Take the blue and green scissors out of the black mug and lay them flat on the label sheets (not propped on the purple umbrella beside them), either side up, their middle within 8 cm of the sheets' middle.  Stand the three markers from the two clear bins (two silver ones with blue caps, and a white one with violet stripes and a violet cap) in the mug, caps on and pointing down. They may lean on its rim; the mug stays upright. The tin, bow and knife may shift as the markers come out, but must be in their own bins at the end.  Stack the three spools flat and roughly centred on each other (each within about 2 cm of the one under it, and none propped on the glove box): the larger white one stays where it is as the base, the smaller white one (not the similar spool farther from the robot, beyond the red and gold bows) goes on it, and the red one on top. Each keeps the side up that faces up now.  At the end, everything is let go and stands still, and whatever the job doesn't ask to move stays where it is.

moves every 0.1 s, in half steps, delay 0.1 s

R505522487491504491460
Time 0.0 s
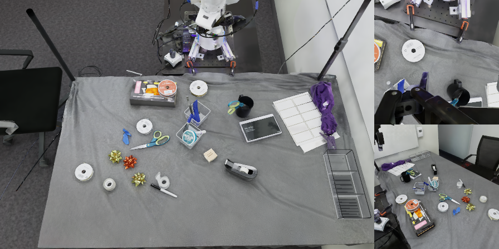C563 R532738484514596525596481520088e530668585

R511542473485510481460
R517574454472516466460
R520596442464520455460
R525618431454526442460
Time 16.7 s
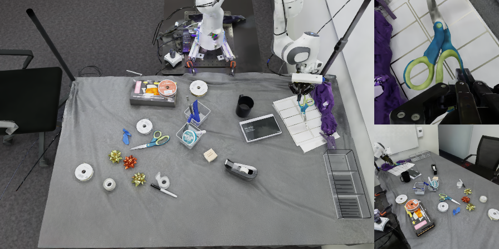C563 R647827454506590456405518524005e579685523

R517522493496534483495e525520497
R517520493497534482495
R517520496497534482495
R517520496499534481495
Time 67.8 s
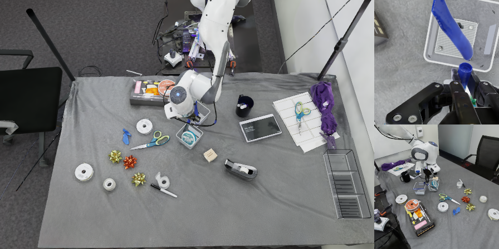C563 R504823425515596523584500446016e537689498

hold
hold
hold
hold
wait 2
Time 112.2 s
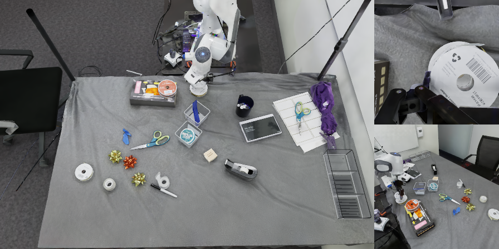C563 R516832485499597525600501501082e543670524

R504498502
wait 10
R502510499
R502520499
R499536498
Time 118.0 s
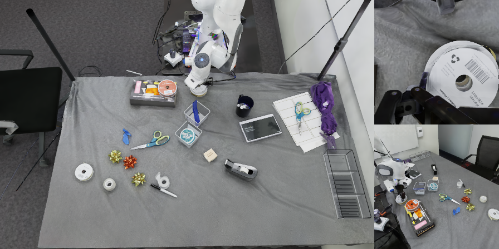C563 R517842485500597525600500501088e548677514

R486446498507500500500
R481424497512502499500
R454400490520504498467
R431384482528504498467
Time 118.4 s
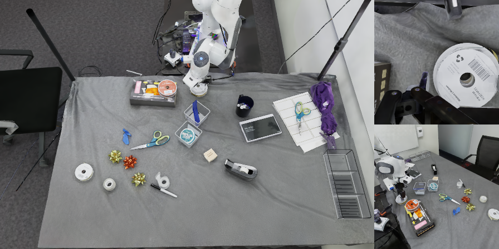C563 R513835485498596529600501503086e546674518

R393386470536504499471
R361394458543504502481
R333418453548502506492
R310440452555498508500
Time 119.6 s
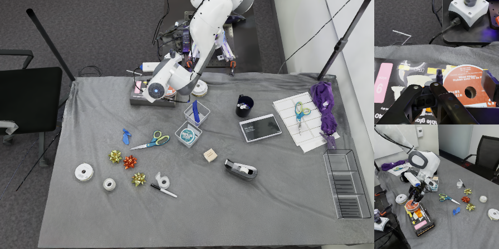C563 R468813477499573569600501500055e540691496

R496510491505500497500
R497510492505500497500
R495512493
R497512495
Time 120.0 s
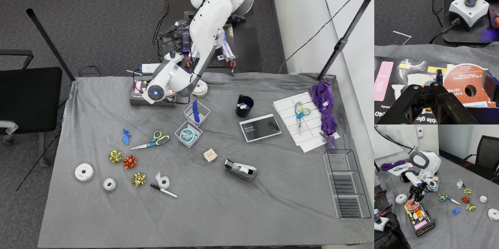C563 R468813476499572570600500501055e539693494

R498508497
R500504497
hold
hold
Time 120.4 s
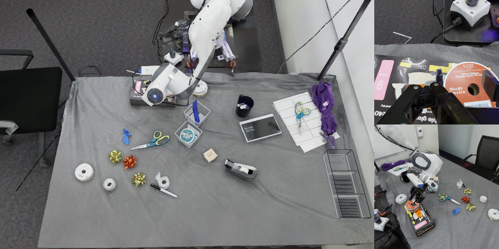C563 R467814475499570571600500501055e539695493

R503496500
R503496500
R502496503
R502496503
R502496503
R502496503
R502496503
R502496503
R502498503
R504498502
R502500503
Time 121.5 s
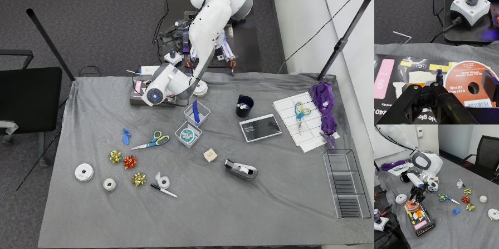C563 R467814475499571571600500501055e539695493

R502500503
hold
hold
hold
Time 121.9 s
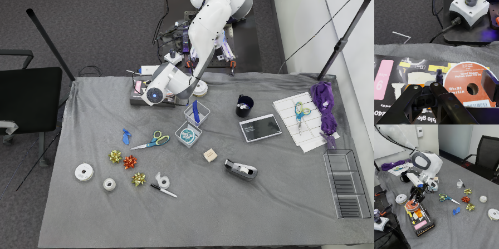C563 R467814475500571571600499501055e539695493

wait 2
R497508500
R494518502
R491528501
R488538501
R487548499
R486556498
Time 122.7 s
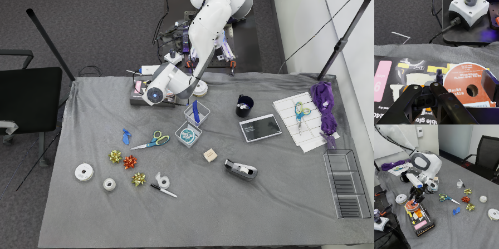C563 R468815476500571571600499500055e539695493

R486558498
R486556498
R486550498
R488544496
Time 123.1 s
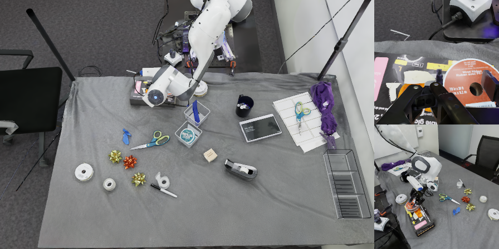C563 R468820477500571571600499501055e538697491

R488538494
R488534494
R488528494
R488524494
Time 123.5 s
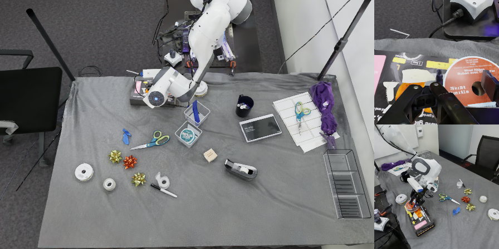C563 R468823477500571571600500501055e538699490

R487524492
R487522492
R487522492
R488520494
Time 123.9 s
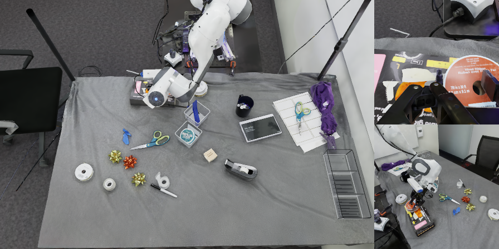C563 R468824477500571570600500501055e538699490

R491514494
R493508493
R497502495
hold
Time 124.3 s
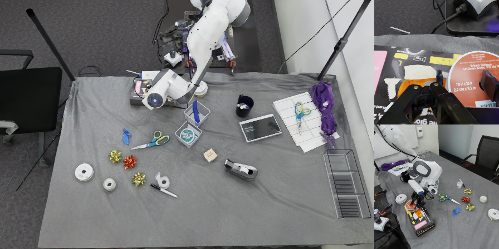C563 R466826476500571571600500501055e537701488

R502496499
R503496500
R503496500
R504496502
R504496502
R504496502
R504496502
R504496502
R504496502
R504496502
R504496502
R503496500
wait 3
R500498500500500500460
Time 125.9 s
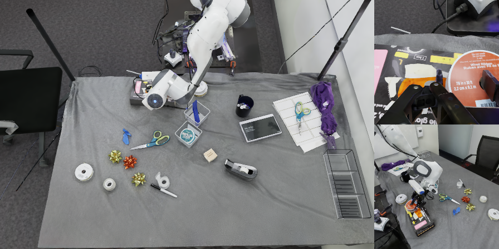C563 R466826476500571571600500501055e537701488

R500498500500500500460
R500498500500500500461
R498502501501500502468
R497502502501500502469
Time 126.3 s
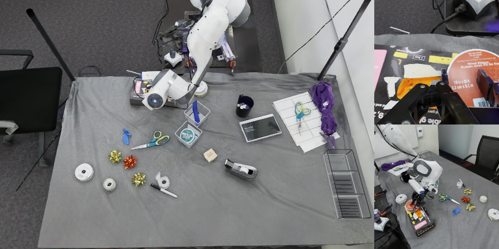C563 R467826476500571571600499501043e537701488

R497502502501500502469
R497502502
R497502502
R497502502
R497502502
R497502502
R497502502
R497502502
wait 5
R503486500
R508472501
R535456508
R561442514500500497490
R609442527500500493490
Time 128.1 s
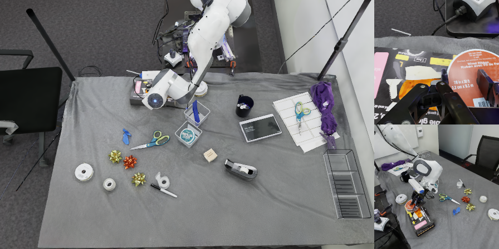C563 R467824476499570571600501500043e539700489

R644448536498500490490
R671472546498500487490
R684492554498500487490
R671518553498500487490
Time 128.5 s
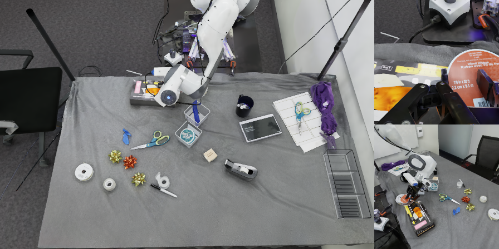C563 R484820479501569572600498501043e545693495

R654538546496500488490
R615548532495502489490
R581548522494504492490
R548538510493504493490
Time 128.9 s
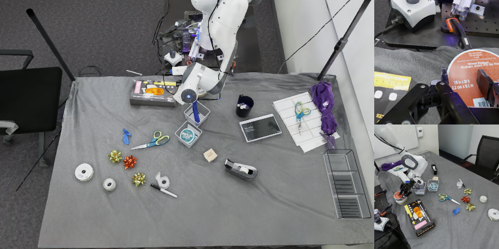C563 R505825486502567574600494503043e550689500

R527532503494504495490
R517524500494504495490
R512520499495504496490
R510516498495504496490
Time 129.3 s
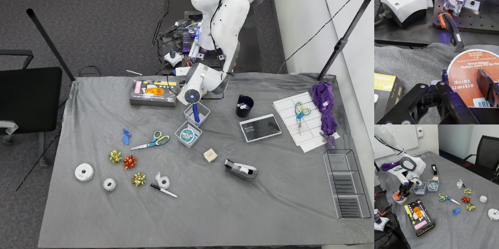C563 R508828487503568573600494502043e551689500

R510512498495504496490
R512510496495504496490
R512510496495504496490
R512510496495504496490
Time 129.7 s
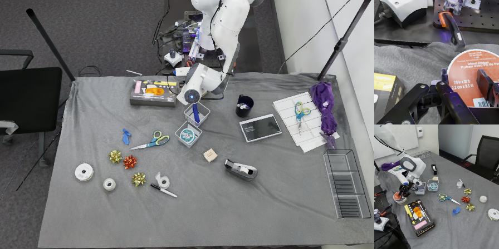C563 R508829487503568573600494502043e551690499

R510506498497502495490
R507504500
R504500499
hold
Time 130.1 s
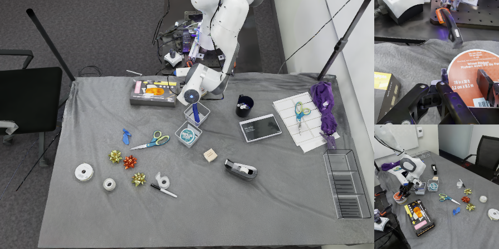C563 R509830487505569572600493500043e551690499

R503496500
R503496500
R503496500
R503496500
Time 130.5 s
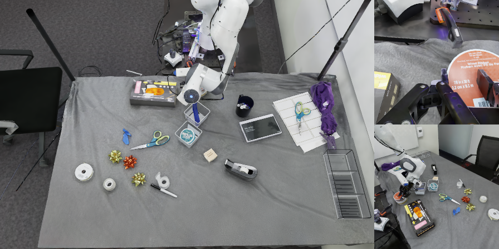C563 R509831487505569572600492501043e550690499

R503496500
hold
hold
hold
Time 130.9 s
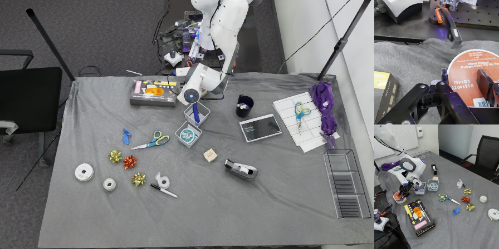C563 R510830487505570572600492501043e550689499

R498500501500500500514
R498500501500500500508
R497500500500500500508
hold
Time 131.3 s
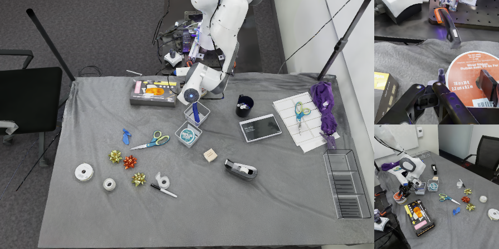C563 R510830487506570572600491501050e550689500

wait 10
R499490498
R499480498
R498450497
R498422497
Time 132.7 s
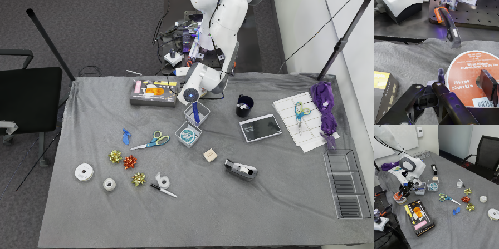C563 R510829486506570571600491500051e550688501

R498380494504500502538
R503350491502500503538
R504336485502500503534
R506332481501500504524
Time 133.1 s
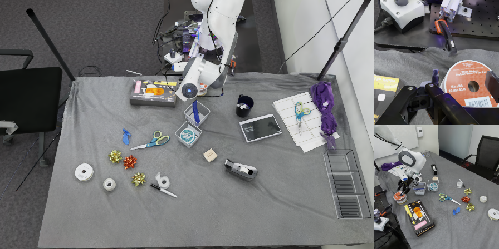C563 R508816484506570571599490501069e547681508

R506358484502500503515
R502384486503500505500
R501426494505500507500
R498458501506500508500
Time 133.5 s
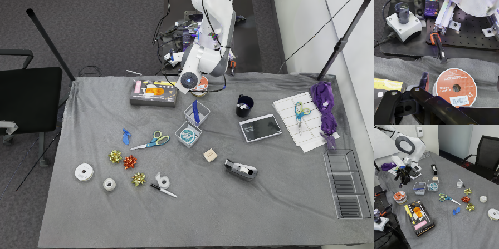C563 R509796481508571570599488501088e541673519

R496480505507498510500
R496488505508498511500
R496490505508498511500
R496490505507498510500
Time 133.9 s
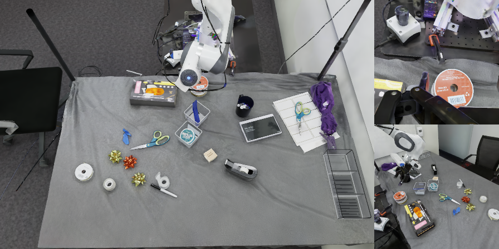C563 R510794481509571569599488500088e539671522

R495490503506498508500
R496494501503500505500
R494496499
R496498498
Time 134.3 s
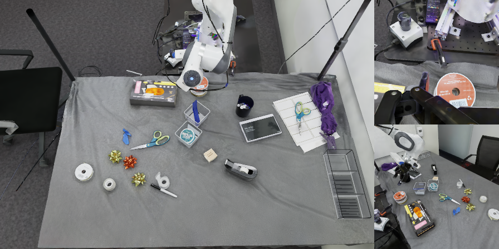C563 R510792482506570571600491501088e540671522

R496500498
hold
hold
hold
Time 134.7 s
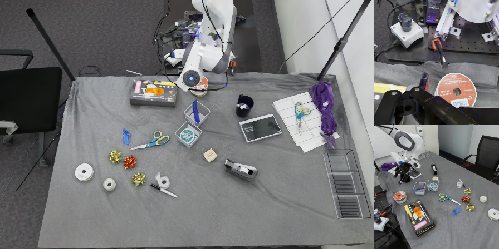C563 R509792481506570571600492500088e540671522

hold
hold
hold
hold
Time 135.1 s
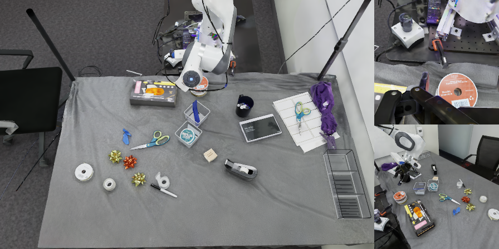C563 R509792481505570571600492500088e540672521

hold
hold
hold
hold
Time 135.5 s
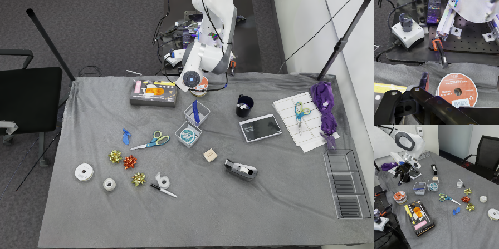C563 R509792481505570571600492500088e540672521

hold
hold
hold
hold
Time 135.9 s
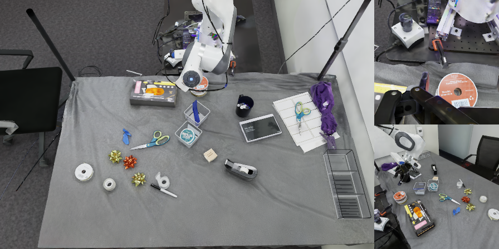C563 R509792481505570571600492500088e540672521

hold
hold
hold
hold
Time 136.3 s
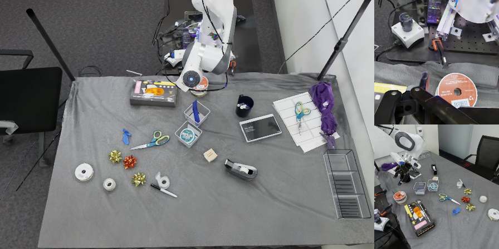C563 R509792481505570571600492501088e540672521

done
